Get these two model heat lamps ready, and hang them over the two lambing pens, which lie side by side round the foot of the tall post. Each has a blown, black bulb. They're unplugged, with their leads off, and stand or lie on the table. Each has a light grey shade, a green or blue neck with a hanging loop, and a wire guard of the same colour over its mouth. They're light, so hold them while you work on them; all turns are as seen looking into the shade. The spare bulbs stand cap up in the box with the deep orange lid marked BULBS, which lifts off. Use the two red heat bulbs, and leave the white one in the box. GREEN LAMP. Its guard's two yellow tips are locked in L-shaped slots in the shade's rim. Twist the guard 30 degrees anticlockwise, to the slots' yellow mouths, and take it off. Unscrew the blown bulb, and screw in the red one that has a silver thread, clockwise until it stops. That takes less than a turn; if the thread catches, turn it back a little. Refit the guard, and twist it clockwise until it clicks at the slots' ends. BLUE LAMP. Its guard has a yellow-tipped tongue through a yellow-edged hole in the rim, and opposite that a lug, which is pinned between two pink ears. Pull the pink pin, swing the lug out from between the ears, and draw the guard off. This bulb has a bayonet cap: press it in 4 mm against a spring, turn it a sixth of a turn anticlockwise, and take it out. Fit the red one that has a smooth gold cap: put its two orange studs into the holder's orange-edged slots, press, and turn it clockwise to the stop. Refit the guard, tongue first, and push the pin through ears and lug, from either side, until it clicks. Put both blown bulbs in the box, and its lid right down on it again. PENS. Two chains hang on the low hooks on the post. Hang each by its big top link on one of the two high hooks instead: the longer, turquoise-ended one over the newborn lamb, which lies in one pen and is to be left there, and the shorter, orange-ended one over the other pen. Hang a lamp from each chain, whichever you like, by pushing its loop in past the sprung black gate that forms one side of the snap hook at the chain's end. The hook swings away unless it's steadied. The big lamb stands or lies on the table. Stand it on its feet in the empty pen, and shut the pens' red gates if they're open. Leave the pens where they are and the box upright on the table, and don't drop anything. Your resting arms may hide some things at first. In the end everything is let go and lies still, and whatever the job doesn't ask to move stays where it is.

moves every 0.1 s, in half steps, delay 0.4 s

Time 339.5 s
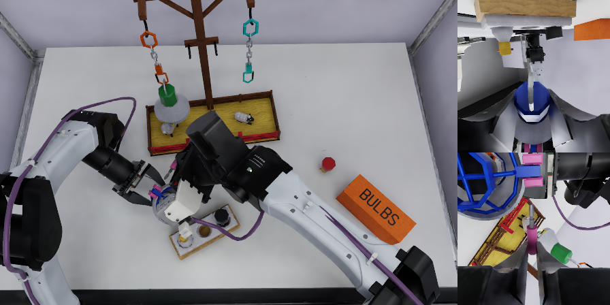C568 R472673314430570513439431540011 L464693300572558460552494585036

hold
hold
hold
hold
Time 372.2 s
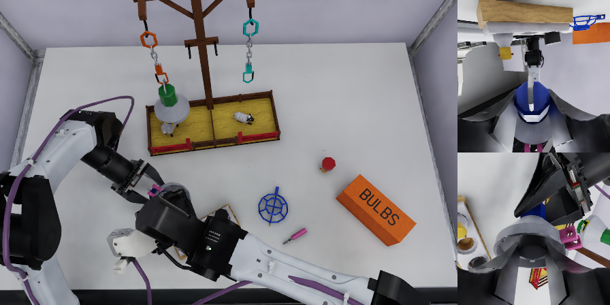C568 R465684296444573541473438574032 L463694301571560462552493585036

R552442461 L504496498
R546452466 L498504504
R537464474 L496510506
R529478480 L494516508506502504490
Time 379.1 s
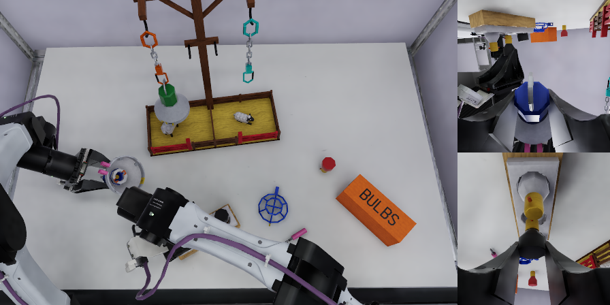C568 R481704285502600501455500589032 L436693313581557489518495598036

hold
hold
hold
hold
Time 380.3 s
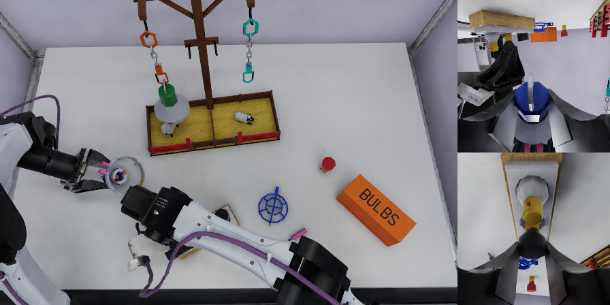C568 R481706285499600499454500589032 L436693313581557489518495598036

R502516502
R502514502
R502512504
R504510506
R504510506
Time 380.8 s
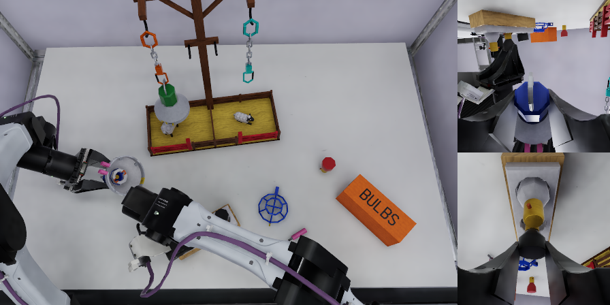C568 R481708285499600499454501589032 L436693313581557489518495598036

R502506506
R502506504
R502504504
R502506502
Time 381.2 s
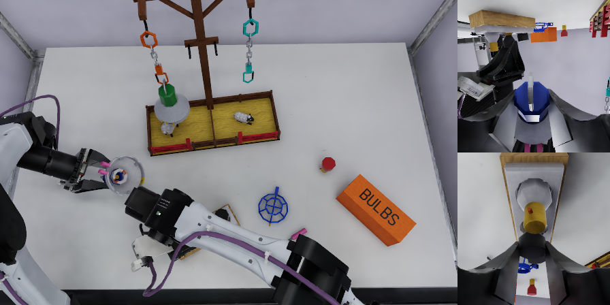C568 R482710286500600499454501589032 L436693313581557489518495598036

R502506502
R502506502
R502504502
R502504502
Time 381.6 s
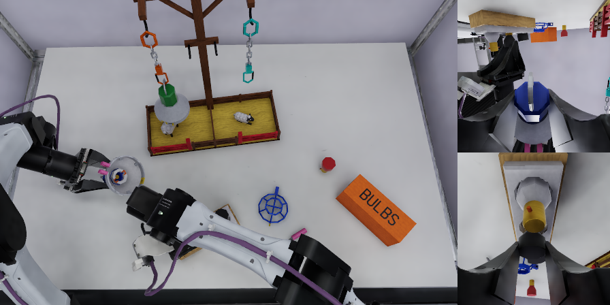C568 R482710286499600499454500589032 L436693313581557489518495598036

R502504502
R502504502
R502504502
R502504502
R500504502
R500504502
R500504502
R500504502
R500504500
R500504500
R500504500
R500504500
hold
hold
R500504500
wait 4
R500504500498500500514
R500504500498500500514
R500504500498500500513
hold
R494492496
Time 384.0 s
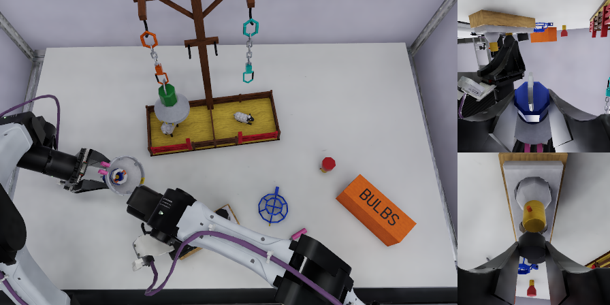C568 R482710286499600499454500589032 L436693313581557489518494598036

R494492494
R494492496
R496454496
R498418498
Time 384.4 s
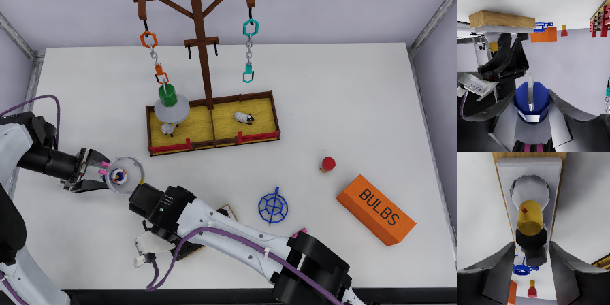C568 R483711287500600499455501589045 L436693313581557489518494598036

R527406513500512500500
R563416523500526498500
R610454534496542492500
R638470549496558494500
R647482556498568496500
R639490556500570498500
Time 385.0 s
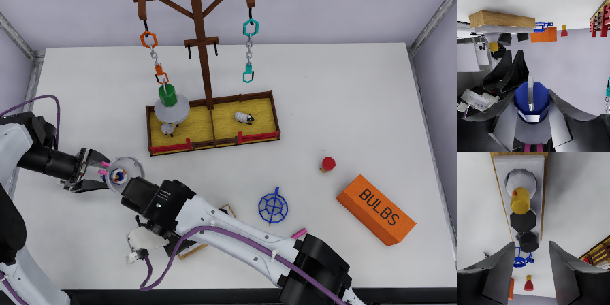C568 R481703289497600500455498589045 L436693313581557489518494598036

R627496557504568502505
R621498557506568502505
R621498559506568502506
R621496563506568502500
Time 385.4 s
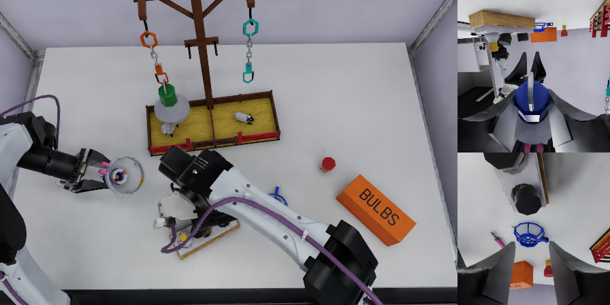C568 R501700298501600497480503598045 L436693313581557489518494598036

R623498563506568502500
R623500559506568500500
R623504557504568500500
R621506555502568498500
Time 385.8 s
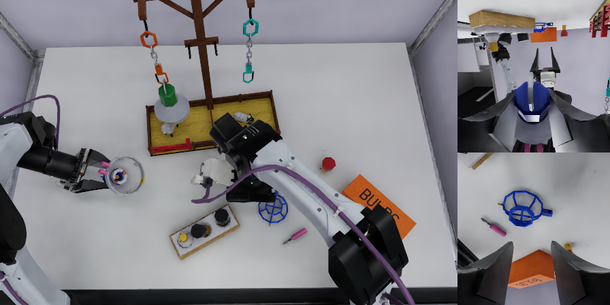C568 R521702308501600497513503599051 L436693313581557489518494598036

R619510561502568498500
R619514567500568498500
R578512542498548498500
R539506516498528498500
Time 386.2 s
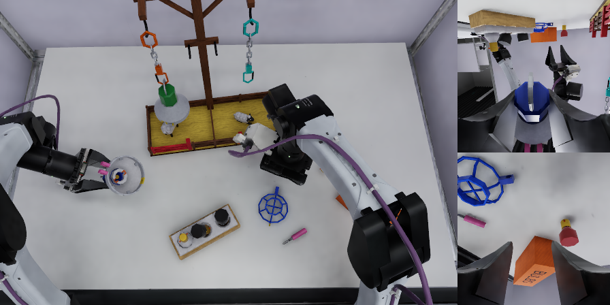C568 R541703319499600498546502589051 L436693313581557489518494598036

R506500492496512498500
R491496489496506500500
R493496490
R493496490
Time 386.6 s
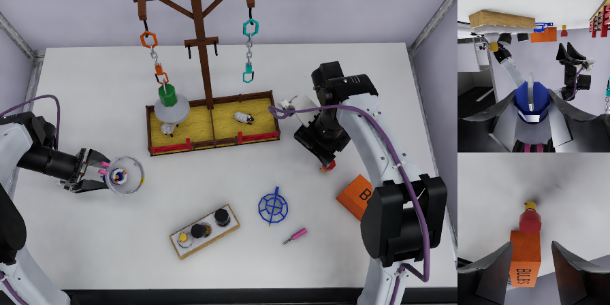C568 R560705330499600501570500571051 L436693313581557489518494598036

R494496494
R494496496
R498496500
hold
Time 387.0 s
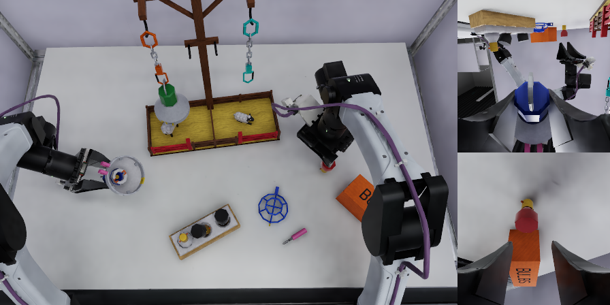C568 R560705330499600500572501569051 L436693313581557489518494598036

hold
hold
hold
hold
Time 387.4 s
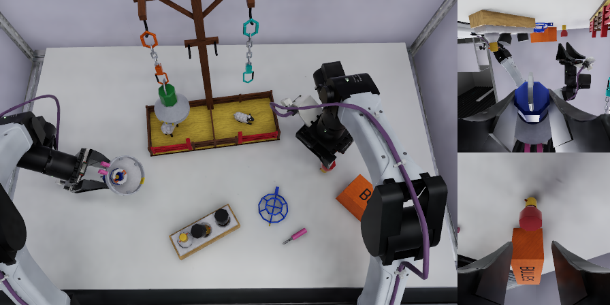C568 R559705329500600499573501568051 L436693313581557489518494598036

R496518500
R492532498502500500500
R488544497
R488546495
R492530502
R496518506
R498514502
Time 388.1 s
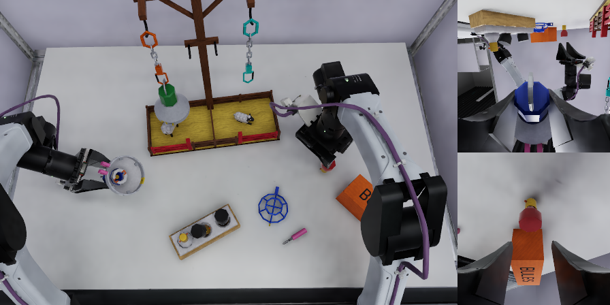C568 R559706329500600499574501568051 L436693313581557489518494598036

R498512498
R500520496
R500526496
R500528498
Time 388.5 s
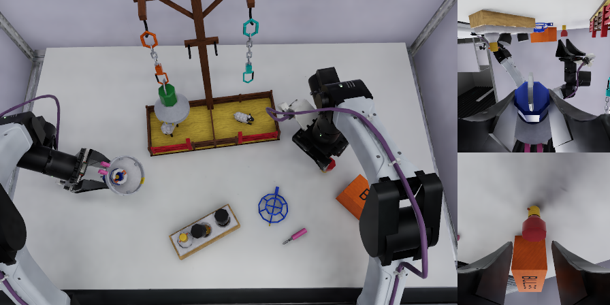C568 R558709329500600499573501568051 L436693313581557489518494598036

R498526502
R498528502
R498530500
R500528498
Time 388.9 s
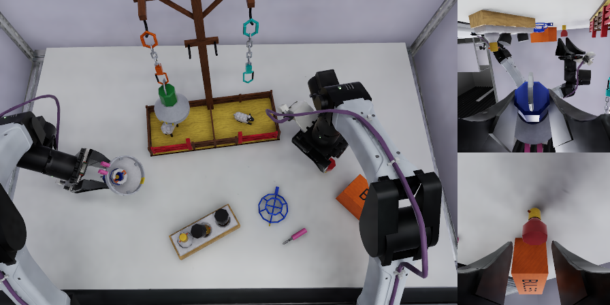C568 R558711328500600499574501568051 L436693313581557489518494598036

R498522498
R498518498
R500514498
R498514498
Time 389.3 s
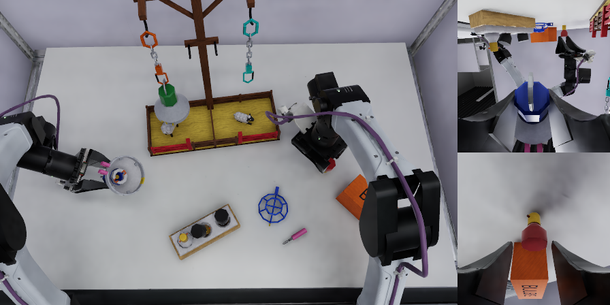C568 R558713328499600500574500568051 L436693313581557489518494598036

R500514496
R500512496
R500508496
hold
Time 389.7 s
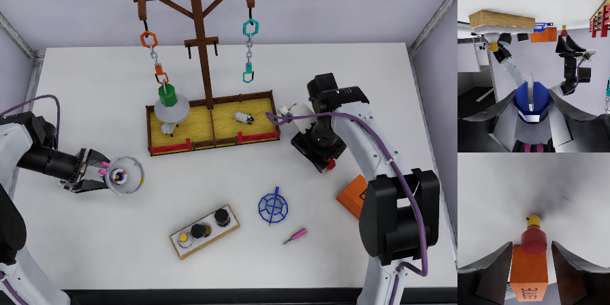C568 R558714329499600500574500568051 L436693313581557489518494598036

hold
hold
hold
hold
